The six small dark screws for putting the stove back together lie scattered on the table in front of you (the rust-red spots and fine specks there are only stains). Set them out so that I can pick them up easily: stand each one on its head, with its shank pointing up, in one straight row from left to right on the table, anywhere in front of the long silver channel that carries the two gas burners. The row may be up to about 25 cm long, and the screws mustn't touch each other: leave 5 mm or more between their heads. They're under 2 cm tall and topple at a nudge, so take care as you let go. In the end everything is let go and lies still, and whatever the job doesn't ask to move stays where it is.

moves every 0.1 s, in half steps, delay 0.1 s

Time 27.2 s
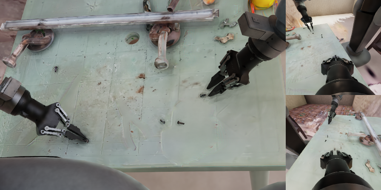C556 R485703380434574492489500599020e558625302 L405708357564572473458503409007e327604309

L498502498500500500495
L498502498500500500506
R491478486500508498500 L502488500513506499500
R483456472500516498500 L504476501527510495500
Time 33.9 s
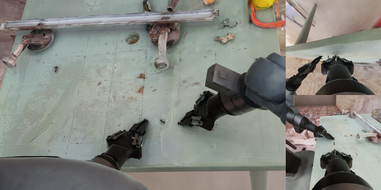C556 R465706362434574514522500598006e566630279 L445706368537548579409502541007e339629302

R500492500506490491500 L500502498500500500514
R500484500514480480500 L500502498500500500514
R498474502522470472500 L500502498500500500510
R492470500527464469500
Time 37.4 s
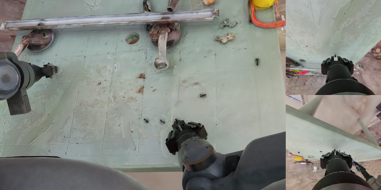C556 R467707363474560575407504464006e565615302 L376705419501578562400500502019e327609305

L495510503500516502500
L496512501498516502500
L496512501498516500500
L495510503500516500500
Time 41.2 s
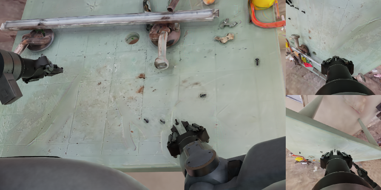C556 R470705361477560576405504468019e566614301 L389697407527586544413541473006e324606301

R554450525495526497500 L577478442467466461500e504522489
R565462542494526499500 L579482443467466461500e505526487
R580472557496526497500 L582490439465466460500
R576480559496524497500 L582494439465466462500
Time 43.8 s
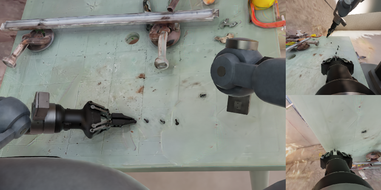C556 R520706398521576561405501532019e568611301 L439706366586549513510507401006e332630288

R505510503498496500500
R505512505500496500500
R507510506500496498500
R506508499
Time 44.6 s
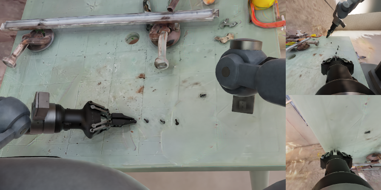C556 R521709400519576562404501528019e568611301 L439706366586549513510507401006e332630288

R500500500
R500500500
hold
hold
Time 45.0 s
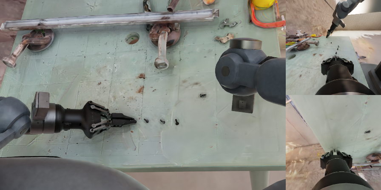C556 R520709400519576562404501528019e568611302 L439706366586549513510507401006e332630288

hold
R501500496502500500495 L498502500
R501500494502500500495 L496504501
R499502494500500500492 L496506501
R499500496500500500493 L496508499
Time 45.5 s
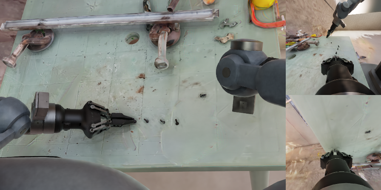C556 R521709400519576562404501529015e568611301 L438706367586549513510507401006e333630288

R498500498500500500494 L495510497
R500500500500500500495 L500500500
R500500500500500500495 L500500500500500500500
R500500500500500500495
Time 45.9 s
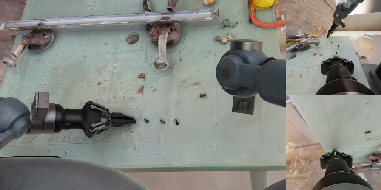C556 R521709400520576562404501529008e568611301 L438706367586549513510508401006e333630288

R500500500500500500495
R500500500500500500506
L498504498
L497506495500500502500
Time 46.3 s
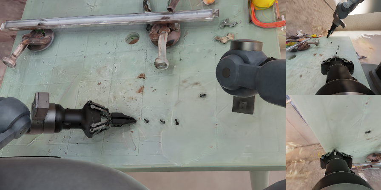C556 R521709400520576562404501529008e568611301 L438706367587548513510508401006e333630288

L495508497
L495510497
L493512496
L500500500500500500500
hold
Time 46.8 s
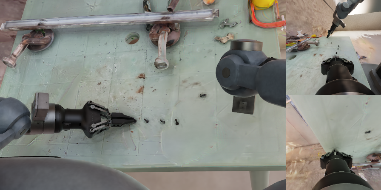C556 R521709400520576562404501529008e568611301 L438706367587548513510508401006e333631288

hold
hold
R496486497492506511500 L498502500500500500514
R493472494481510521500 L498502500500500500514
R486458491475514532500 L500502500500500500511
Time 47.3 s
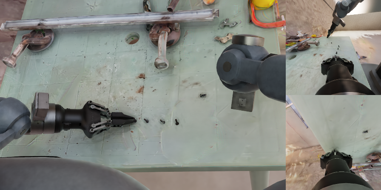C556 R520708398517580557405498531008e569610301 L438706367587548513510508401013e333631288

R478450489472520539500
R467454481471524543500 L494490499
R464460478470526545500 L488480498
R461472470468526545500 L462460496
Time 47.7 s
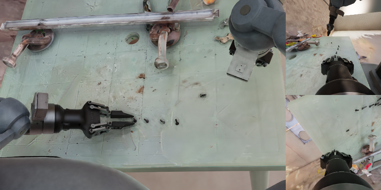C556 R512700392497593536414479547008e571607300 L438706367587548513511508401019e332629287

R460476467470528545500 L442446494
R455484462472530545500e505520476 L420446494
R456494456472530545500e506526469 L415450488
R450500453472532545500 L406460489
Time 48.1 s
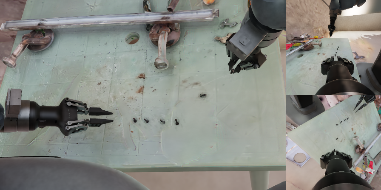C556 R500695384470594518436466569008e572608297 L424696365587548513511508401019e325621283

R452502455474536546500 L404464490e470456469
R450508453476536546500 L404470490e475462470
R453514450477536544500 L403474494
R451518449477538544500 L419482496
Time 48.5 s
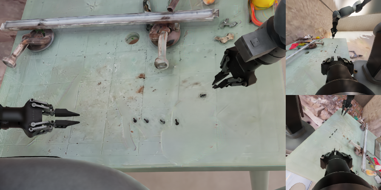C556 R488694375443581513469463588008e574613289 L406689363587548513510508401019e318612278

R449518449477540544500 L437488497
R453524450479540543500 L468494497
R457528452481540541500 L487498501
R463532460482538537500e491540435
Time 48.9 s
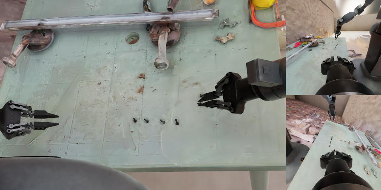C556 R478696367424561523507473596008e575618277 L395687362587548513510508401019e316607276

R472534466483536535500e486542440
R482530480486532530500
R495536487488526520500
R498520498496514511500
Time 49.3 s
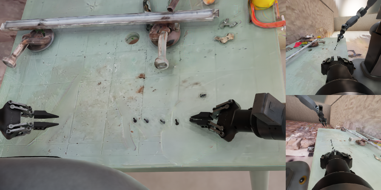C556 R472702362419546536535489593008e573624267 L395687362587548513510508401019e316607276

R500508498
R504500503
hold
hold
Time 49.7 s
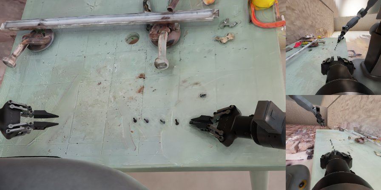C556 R472703361419544539539491592008e572626265 L395687362587548513510508401019e316607276

hold
R504502501
R504506501
R504508499
R503508496
R501508496
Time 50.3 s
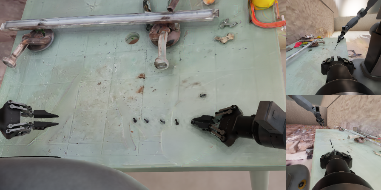C556 R473704362419544539539491591008e572626265 L395687362587548513510508401019e316607276

R501508496
R501508496
R501510494
R503512495
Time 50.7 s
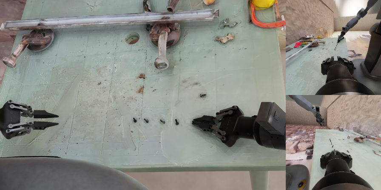C556 R473705362419543539539491591008e572627265 L395687362587548513510508401019e316607276

R500500500
R500500500500500500500
R500500498
hold
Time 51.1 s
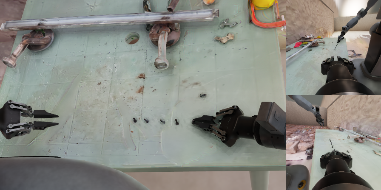C556 R473704362419543539539491591008e572627265 L395687362587548513510508401019e316607276

hold
hold
hold
R500500500500500500514
R500500500500500500512
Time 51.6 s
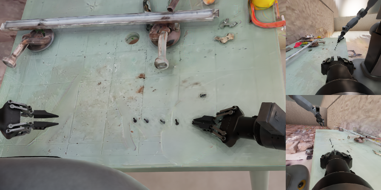C556 R473705362419543539539491591009e572627265 L395687362587548513510508401019e316607276

R500500500500500500509
hold
hold
hold
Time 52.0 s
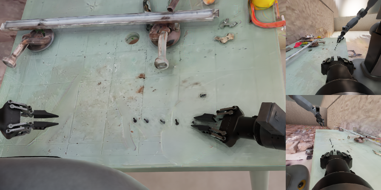C556 R473705362419543539539491591019e572626265 L395687362587548513510508401019e316607276

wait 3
R505490497
R511482494
R519470498499490496500
R524462503498480489500
R534458536497472483500
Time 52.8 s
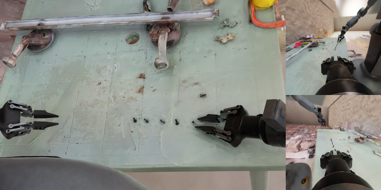C556 R477701360418547533532491594019e574623268 L395687362587548513510508401019e316607276

R538464553496466479500
R540480576495466474500
R540494584492466472500
R525506579491472474500
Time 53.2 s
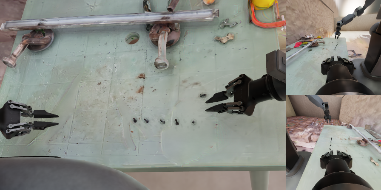C556 R483697368421560511508493599019e572621281 L395687362587548513510508401019e316607276

R518516571491478474500e442506604
R504530542490482478500e449506579
R492528531493488482500
R498520512496494489500
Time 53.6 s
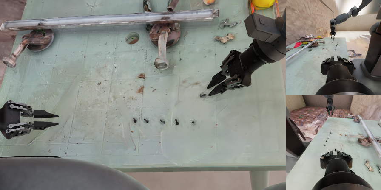C556 R485701379431573494491499600019e562622300 L395687362587548513510508401019e316607276

R499504506
R504500503
hold
hold
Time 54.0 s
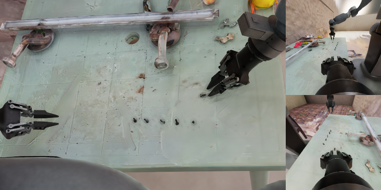C556 R485703380434575493489500599019e559622303 L395687362587548513510508401019e316607276

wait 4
R496502499500502500500
R492506498500504500500
R491506496
R491506494500502500500
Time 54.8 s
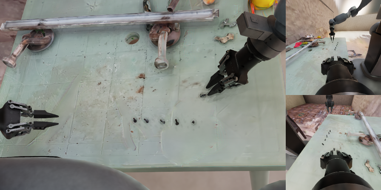C556 R484704380434575494491500600019e559622303 L395687362587548513510508401019e316607276

R491508496500504500500
R493508494
R493506494500504500500
R491506496
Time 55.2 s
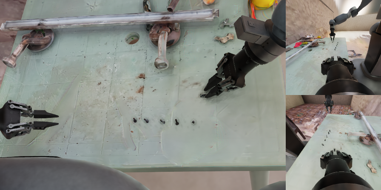C556 R483705380434575495493500600019e559623302 L395687362587548513510508401019e316607276

R491506494
R495506497
R496506497e504494503
R498508498e504494503
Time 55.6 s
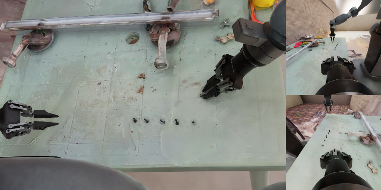C556 R481706379434575496494500600019e560623301 L395687362587548513510508401019e316607276

R500500500
hold
hold
hold
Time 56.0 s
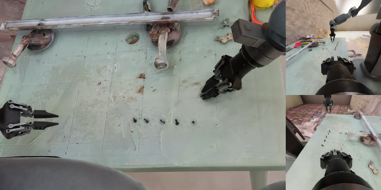C556 R481706379434575496494500600019e560623302 L395687362587548513510508401019e316607276

R500500500500500500495
R500502500500500500495
R500502500500500500492
R500500500500500500493
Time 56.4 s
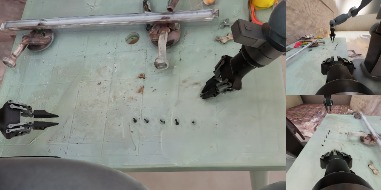C556 R481706379434575496494500600015e560623302 L395687362587548513510508401019e316607276

R500500500500500500494
R500500500500500500495
R500500500500500500495
R498500500500500500495
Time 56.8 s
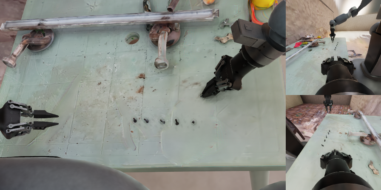C556 R481706379434575496494500600008e560623301 L395687362587548513510508401019e316607276

R498490498515494499495
R501480496529488496506
R499472487542482492500
R491468482549480490500
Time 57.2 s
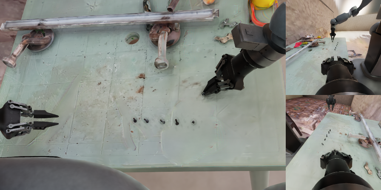C556 R482704380436577504489485598007e564621297 L395687362587548513510508401019e316607276

R488470471554476487500
R486476467554474485500
R485480462553474480500
R487482463552474478500e529486441
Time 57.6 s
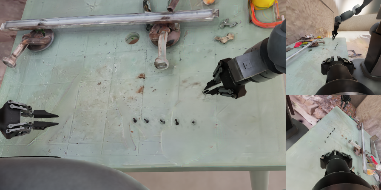C556 R483700377444579526470451582008e573616286 L395687362587548513510508401019e316607276

R486486460550474476500e522490445
R489490463548476473500
R488492461547476469500
R488496461546476467500
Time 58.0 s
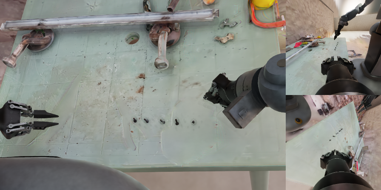C556 R484700372454576547446435552008e578613276 L395687362587548513510508401019e316607276

R486500460544476464500
R489504463543478462500
R489506463539480459500
R493510466538482457500
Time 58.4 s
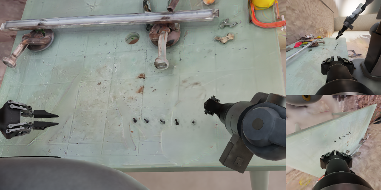C556 R485700367467568566421442520008e579612272 L395687362587548513510508401019e316607276

R488514467534484456500e481538492
R490520467532486454500e476546495
R491522474529488457500
R494528478525488458500
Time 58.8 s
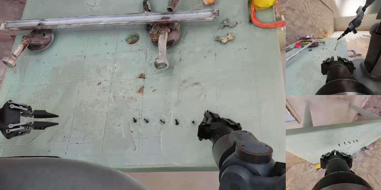C556 R485702363481557580404471498008e576619272 L395687362587548513510508401019e316607276

R501530486518492463500
R500530490513496468500
R501518496508498483500
R499510496
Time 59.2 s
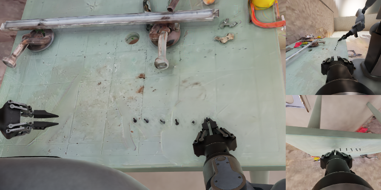C556 R485706361489549586401496490008e571626274 L395687362587548513510508401019e316607276

R504504499
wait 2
R503504496
R501506496
R501508494
R499508496
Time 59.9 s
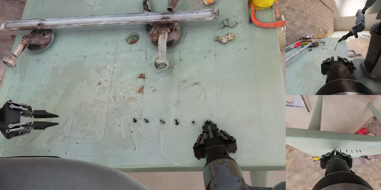C556 R486708361490549586401497490008e570627274 L395687362587548513510508401019e316607276

R499508496
R499506496
R499508494
R500510492
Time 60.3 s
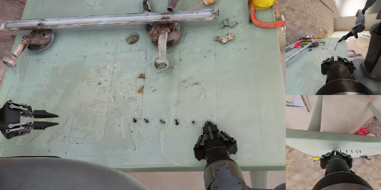C556 R486708361490549587401497490008e570627273 L395687362587548513510508401019e316607276

R500512492
R500500500500500500500
hold
hold
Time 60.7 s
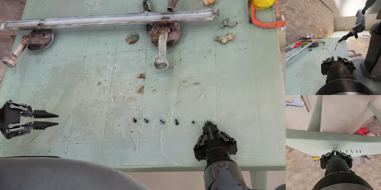C556 R486708361490548587401497490008e570627273 L395687362587548513510508401019e316607276

hold
R500502498500500500514
R500502498500500500512
R500500500500500500509
hold
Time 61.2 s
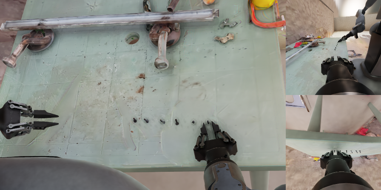C556 R486708360490548587401497490018e570627273 L395687362587548513510508401019e316607276

hold
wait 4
R501490494
R502482490
R499464473
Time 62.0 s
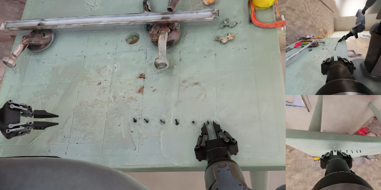C556 R487707360490548587401497490019e571626273 L395687362587548513510508401019e316607276

R500450461
R498444449
R497442444
R496456448
